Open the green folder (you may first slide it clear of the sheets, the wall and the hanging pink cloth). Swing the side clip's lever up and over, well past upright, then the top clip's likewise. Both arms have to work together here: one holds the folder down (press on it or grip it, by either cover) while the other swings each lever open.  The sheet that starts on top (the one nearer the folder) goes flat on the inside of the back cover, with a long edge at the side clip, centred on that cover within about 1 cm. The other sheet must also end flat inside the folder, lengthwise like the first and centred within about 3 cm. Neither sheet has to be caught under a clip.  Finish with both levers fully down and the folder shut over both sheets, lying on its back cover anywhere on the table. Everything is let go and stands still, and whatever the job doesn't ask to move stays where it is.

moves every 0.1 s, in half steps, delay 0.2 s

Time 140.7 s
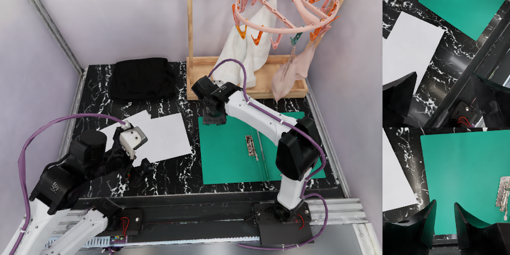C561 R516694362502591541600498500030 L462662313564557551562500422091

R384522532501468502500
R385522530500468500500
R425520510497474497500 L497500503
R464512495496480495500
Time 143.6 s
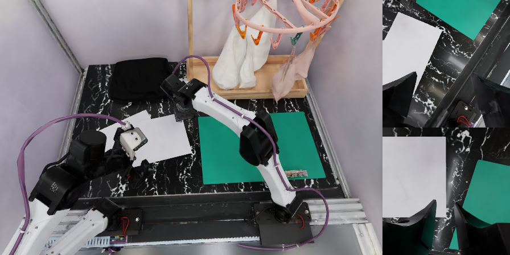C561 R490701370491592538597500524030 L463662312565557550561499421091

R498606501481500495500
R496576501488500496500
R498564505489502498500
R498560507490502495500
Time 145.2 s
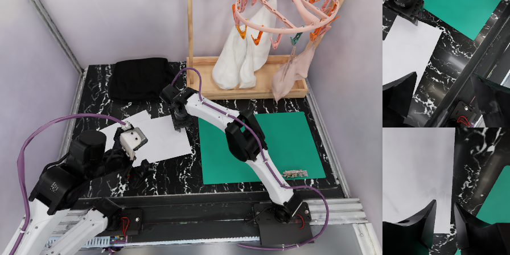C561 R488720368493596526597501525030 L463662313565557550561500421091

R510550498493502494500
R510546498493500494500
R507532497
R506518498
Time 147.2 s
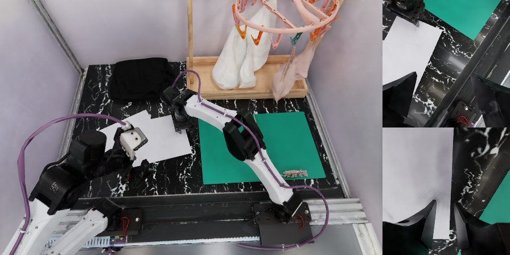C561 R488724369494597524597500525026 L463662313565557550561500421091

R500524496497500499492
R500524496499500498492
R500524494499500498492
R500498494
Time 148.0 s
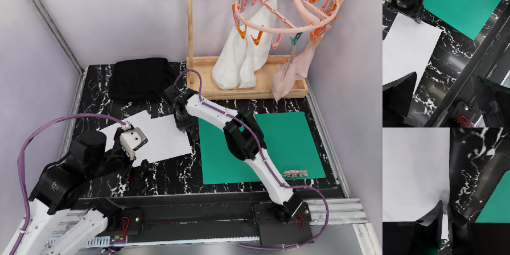C561 R489723369494597524597499525008 L463662313565557550561500421091

R500398496
R505428492
R511462485495500493492
R513488484493500492492
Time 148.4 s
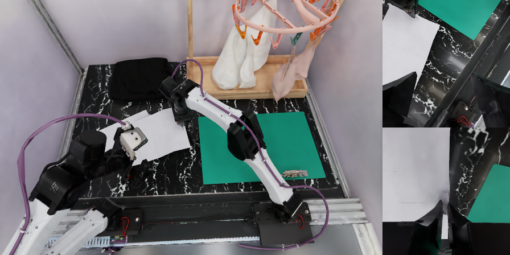C561 R488711371492596526597501525008 L463662313565557550561500421091

R510498487493500494492
R503492492
R499482496
R495480498
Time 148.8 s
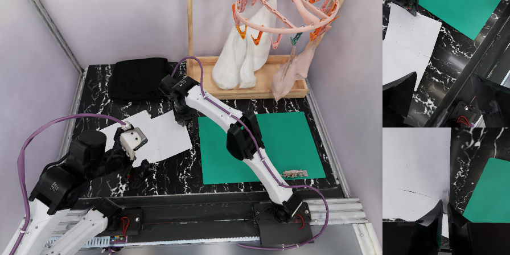C561 R489710369496597523597499525008 L463662313565557550561500421091

R496484501
R500496500
hold
hold
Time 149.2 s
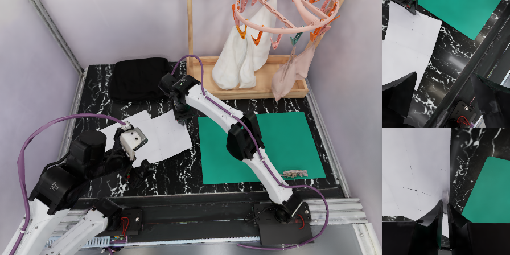C561 R489708369495597523597499525008 L463662313565557550561500421091

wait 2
R517496511502492499492
R537492522502484499492
R552490529500474500492
R562480538503468503492
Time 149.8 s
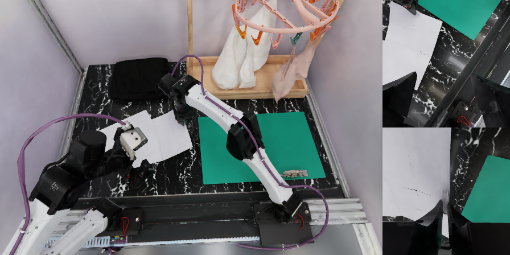C561 R490708369495597522597499526008 L463662313565557550561500421091

R556464545507464506492
R546458542510458509492
R536462537510454509492
R537474529507452508492
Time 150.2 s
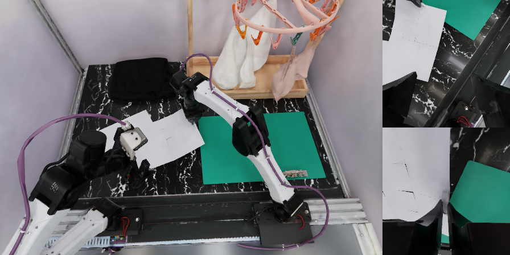C561 R500710373495598518593498536008 L463662313565557550561500421091

R538480526507450506492
R541482529507448506492
R547480531507446506492
R548480531507442508492
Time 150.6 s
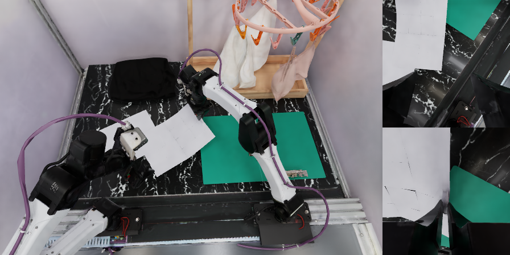C561 R506710377491598517585499553008 L463662313565557550561500421091

R551482525507440508492
R551484521507438508492
R533480517509450507492
R527480515509454507492
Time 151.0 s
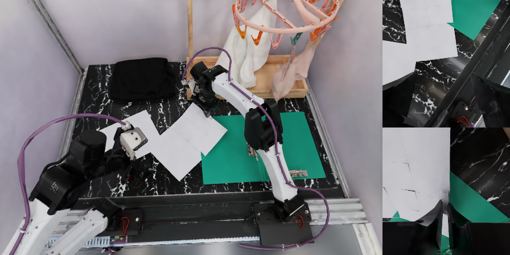C561 R515711381486598512571501571008 L463662313565557550561500421091

R522482513509458507492
R525484510507460508492
R517482506507470508492
R516480509507474508492
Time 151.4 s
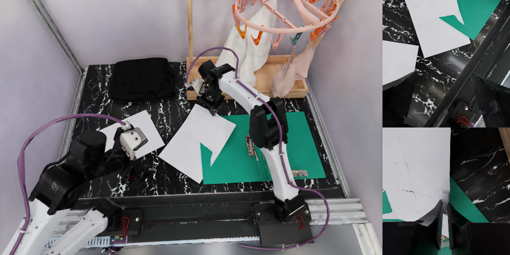C561 R520712383483598510556501583008 L463662313565557550561500421091

R514478508507478508492
R511480506507478508492
R512480504505478509492
R515482505505478507492
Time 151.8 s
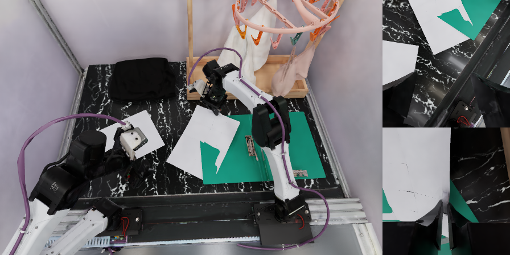C561 R524713384481598508547502588008 L463662313565557550561500421091

R515482505505480507492
R509480501505484507492
R505480496505488507492
R500480494504492505492
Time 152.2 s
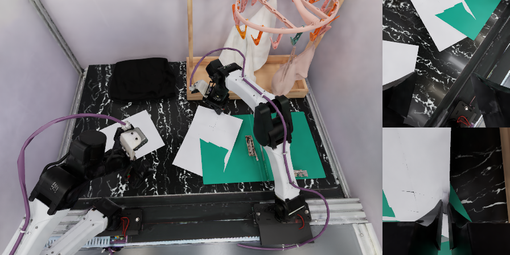C561 R526713385480598507540502592008 L463662313565557550561500421091

R499478496505494507492
R496476500505494507492
R496476500505494507492
R496478500505496507492
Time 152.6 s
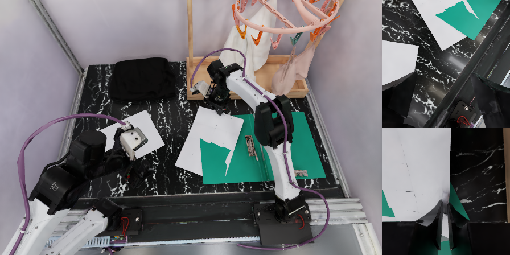C561 R527713385480598506538502592008 L463662313565557550561500421091

R498486501504498505492
hold
R501506502
R500510500
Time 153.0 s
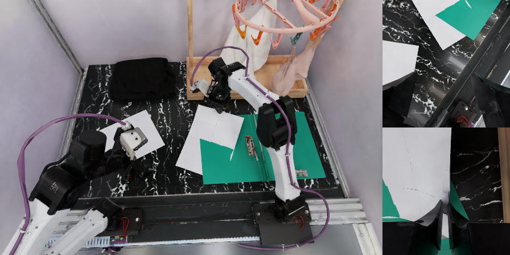C561 R526709385477597508536501593008 L463662313565557550561500421091

R500510500
R499508498
R501508497
R501508497
R501508497
R499508498
R501508497
R483504496497514499492
R465500492497526499492
R449496490499540498492
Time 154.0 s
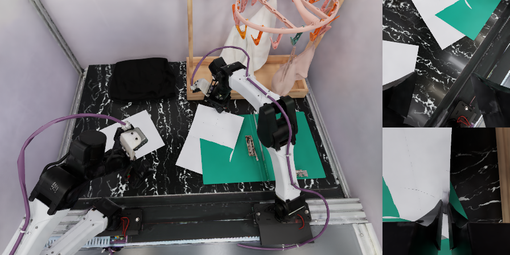C561 R526709385476597509536500593008 L463662313565557550561500421091

R436494491501546497492
R428490492503552497492
R429486495504556499492
R437486497506560498492
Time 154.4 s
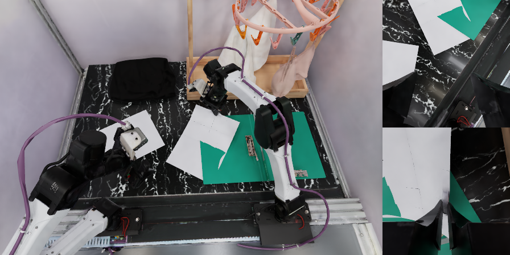C561 R521710382478597509549503587008 L463662313565557550561500421091

R440488494504562499492
R444490489503560497492
R444490488503558497492
R450492483503554497492
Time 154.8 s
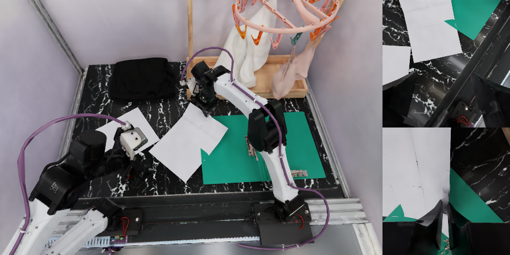C561 R511709380481597515569502573008 L463662313565557550561500421091

R453494480502552495492
R458494480502550495492
R459494482502548495492
R472496489504536494492
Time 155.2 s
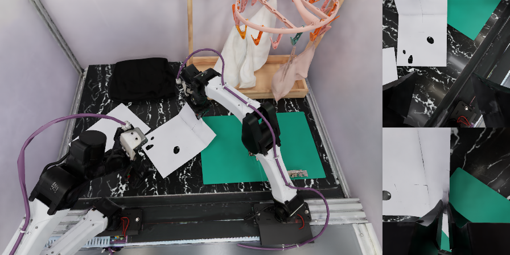C561 R503708376485597518583503556008 L463662313565557550561500421091

R477496490504532494492
R479494491504528494492
R478494493505526496492
R483494494505520496492
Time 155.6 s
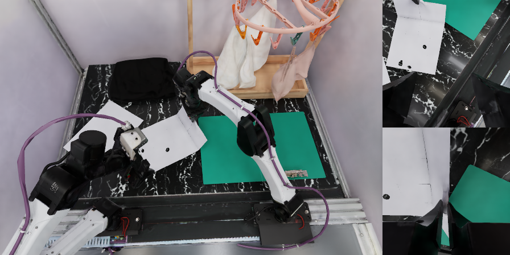C561 R498708373489597519591502542008 L463662313565557550561500421091

R485496495504516494492
R486496497504516494492
R484496498506516493492
R484498493504516494492
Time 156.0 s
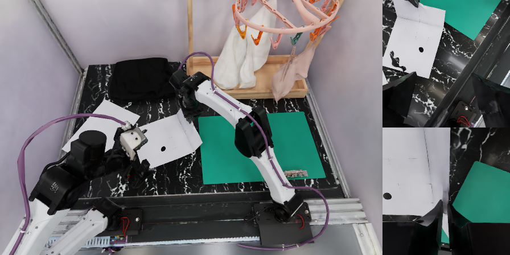C561 R496708372490597520594502535008 L463662313565557550561500421091

R486496492504514494492
R490496497505510496492
R494496500507508495492
R499496503506506493492
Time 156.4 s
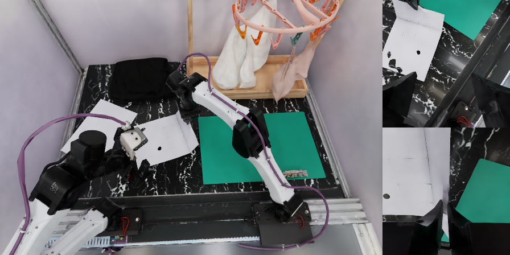C561 R493708371491598520595502530008 L463662313565557550561500421091

R499496503506504493492
R499496503506504493492
R497496503507504495492
R497498503505502496492
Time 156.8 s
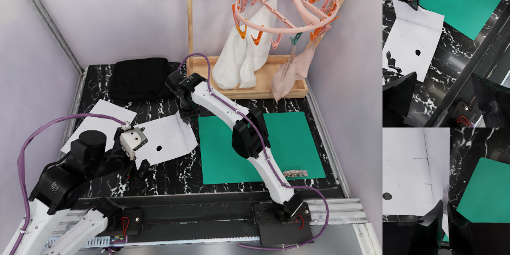C561 R493708370492598521596502528008 L463662313565557550561500421091

hold
R501498504
R503500503
hold
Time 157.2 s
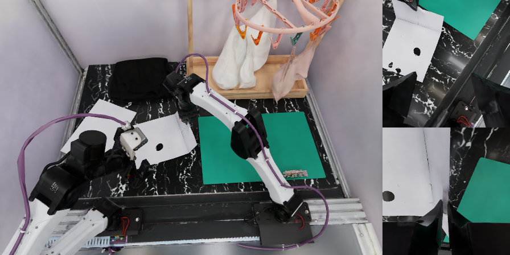C561 R493707370494597523596500528008 L463662313565557550561500421091

hold
hold
R509476495
R516452487
R523428482
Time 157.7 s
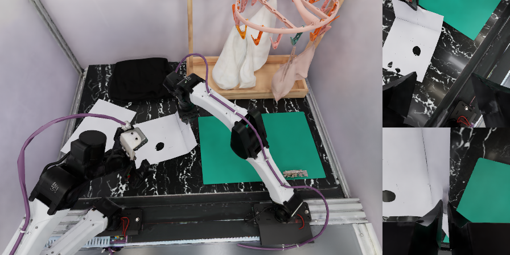C561 R493707371495597523596499527008 L463662313565557550561500421091

R524404480501498502492
R527384476506496504492
R532372472507496508492
R546368463511494506492
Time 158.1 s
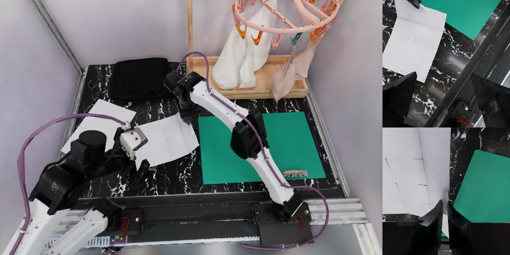C561 R495703369497598521596497527008 L463662313565557550561500421091

R552368456514492508492
R560376451515490505492
R564386449515488505492
R562396450517486504492
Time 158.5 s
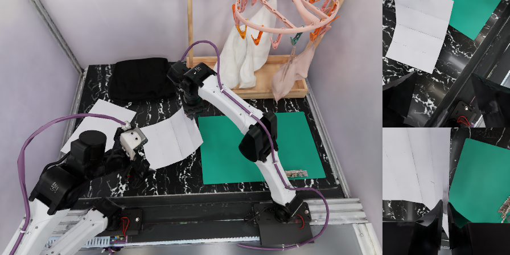C561 R499687364493596525596499528008 L463662313565557550561500421091

R564406449517486504492
R565410451517484504492
R563410452517482504492
R545436467514484503492
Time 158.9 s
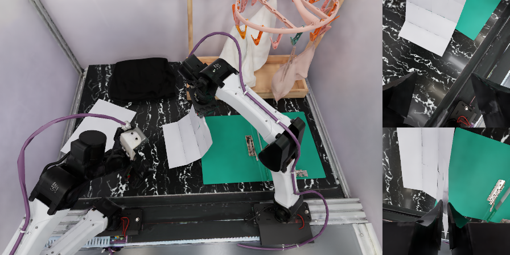C561 R508671357489594532595500532008 L463662313565557550561500421091

R533466479508488499492
R520492490503492497492
R514508497500494496492
R512508498499496496492
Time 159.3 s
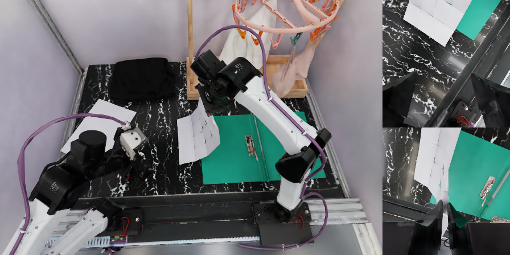C561 R513661352484591538593501537008 L463662313565557550561500421091

R510506498
R506498500
R504494499
R502494499
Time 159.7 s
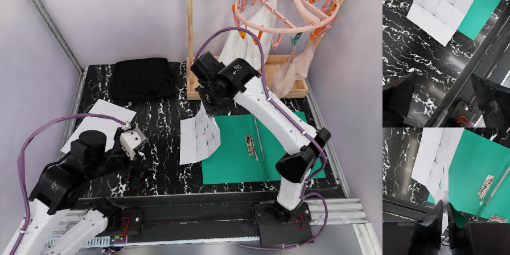C561 R514662352485592536592499538008 L463662313565557550561500421091

R500492500
R500492500
R498494501
R499498503
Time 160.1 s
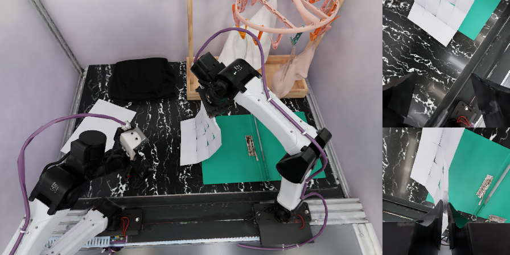C561 R514662352486592536592499539008 L463662313565557550561500421091

R497500503
R497502503
R496502501
hold
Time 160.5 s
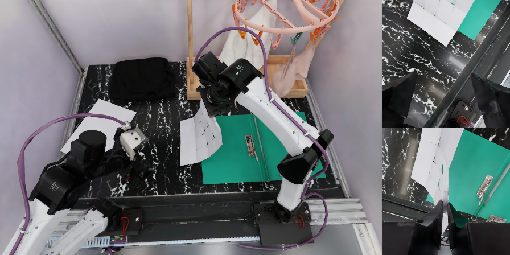C561 R514661352485592537592499539008 L463662313565557550561500421091

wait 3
R502482495502498499492
R506462489503498501492
R515444479505494502492
R523430472505490502492
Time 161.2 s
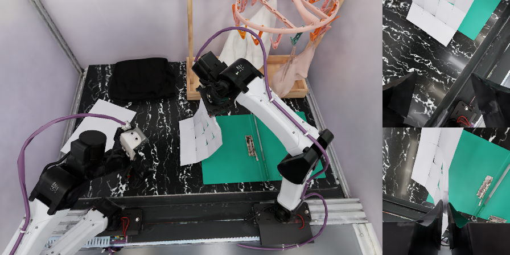C561 R514661352485591538592500539008 L463662313565557550561500421091

R536438460503478497492
R547440450502468495492
R550448446503458492492
R548458447504452488492
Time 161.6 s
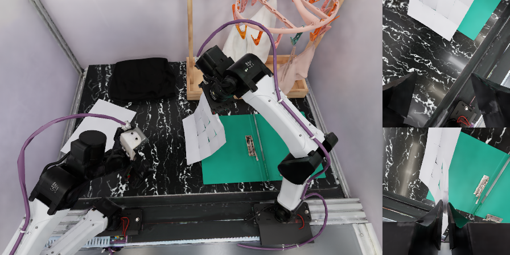C561 R516654350482590539590499543008 L463662313565557550561500421091

R542472458504448483492
R536490465504446477492
R530504471504446473492
R524508473508446471492
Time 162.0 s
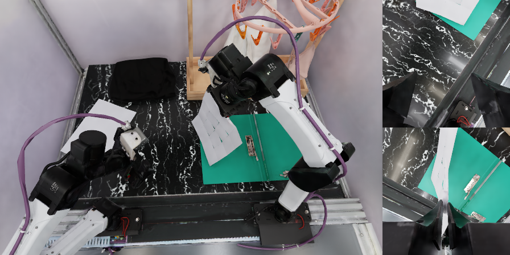C561 R522647344477589539580494560008 L463662313565557550561500421091

R523506476510448470492
R517500476513446472492
R515498483517448472492
R516500487517450472492
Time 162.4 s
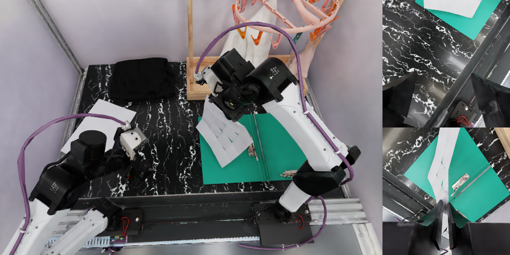C561 R525648341478590537563484576008 L463662313565557550561500421091

R514502492518450474492
R509500496517450478492
R506500500517450483492
R504500500516450485492
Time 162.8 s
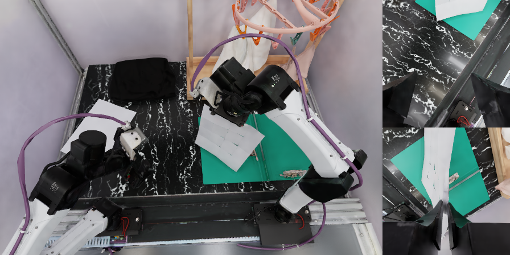C561 R528648338480591537542473587008 L463662313565557550561500421091

R500500500515450488492
R497500499513450489492
R495502498511448489492
R494504496511448489492
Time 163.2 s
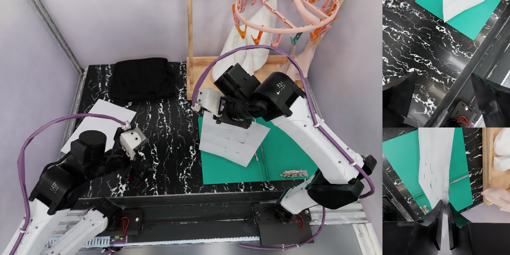C561 R530649338479590539521465591008 L463662313565557550561500421091

R492502497508460493492
R490500497505472496492
R487498499502484499492
R489502498500490500492
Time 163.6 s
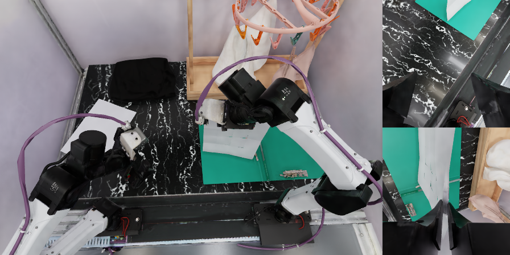C561 R531649338476589539501460592008 L463662313565557550561500421091

R490504497498492501492
R490504497498494501492
R492504497
R495504498
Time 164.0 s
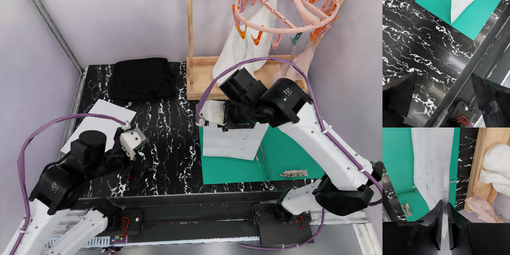C561 R530649338474589539497459591008 L463662313565557550561500421091

R495504498
R497504497
R497502499
hold
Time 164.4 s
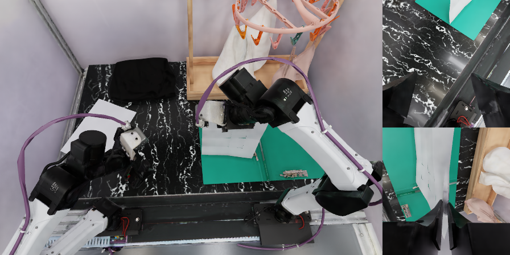C561 R530649338473589538496460591008 L463662313565557550561500421091

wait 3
R501496474
R500494446
R503490419
R517486405
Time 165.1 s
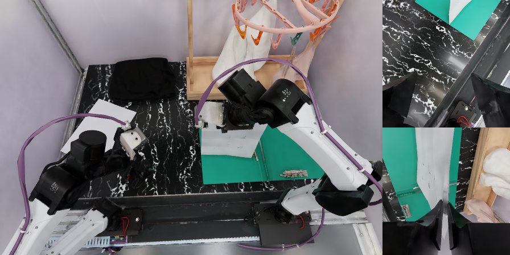C561 R528649336472589537494460591008 L463662313565557550561500421091

R529482405502510499492
R533484410501514497492
R534510455499516496492
R530532499498518494492
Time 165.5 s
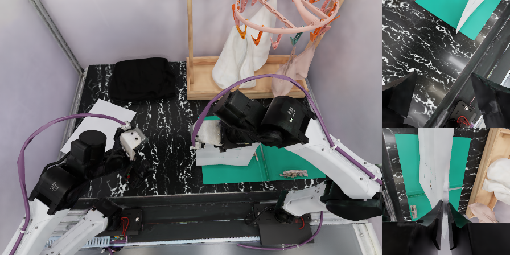C561 R525647322469588535489460591008 L463662313565557550561500421091

R527554547495518493492
R515556576497514497492
R500562610493506503492
R488568634489498504492
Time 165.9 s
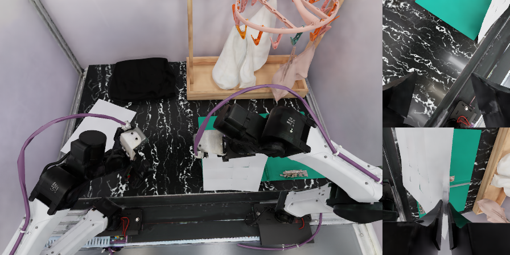C561 R529652320475591534493463593008 L463662313565557550561500421091

R480570630487494505492
R476566615489490504492
R476558593490488506492
R481548583490488506492
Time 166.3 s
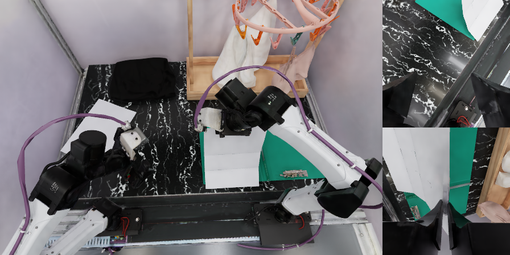C561 R531663339478593529499470595008 L463662313565557550561500421091

R485550583489492504492
R488548586489494504492
R487542587490496508492
R487538587490496508492
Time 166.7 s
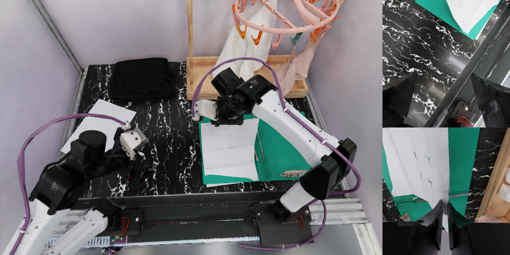C561 R529675351478595520496479598008 L463662313565557550561500421091

R489562599484496508492
R488586612479496506492
R491600602476496505492
R495600586478496504492
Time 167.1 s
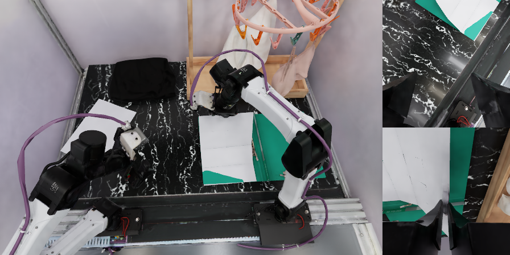C561 R527685364477597512496486599008 L463662313565557550561500421091

R497556546485496506492
R497510520494496507492
R497480508501498508492
R499472503502498506492
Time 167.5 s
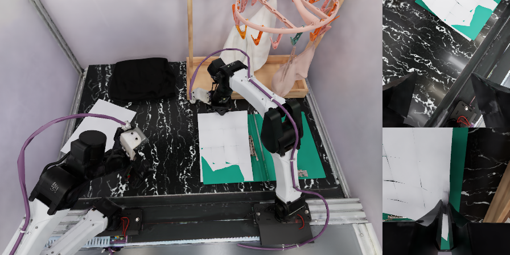C561 R527702377478598501496498600008 L463662313565557550561500421091

R501474502
R503474501
R503476501
R502484495
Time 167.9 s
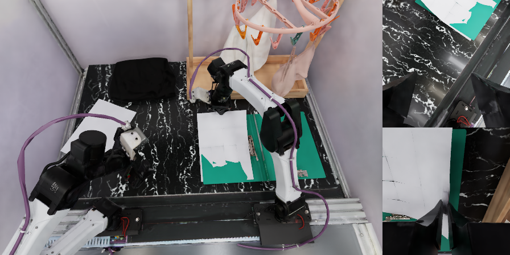C561 R526702378477597501495498600008 L463662313565557550561500421091

R504488494
R506490498
R504490500
R503492501
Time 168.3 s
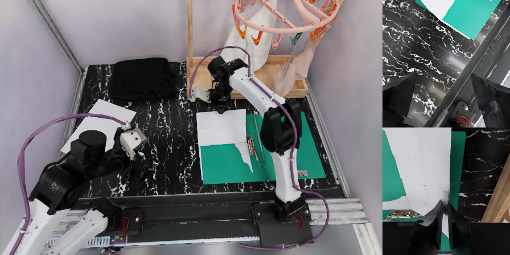C561 R526701377476597500494499600008 L463662313565557550561500421091

R501492502
R499494503
hold
hold
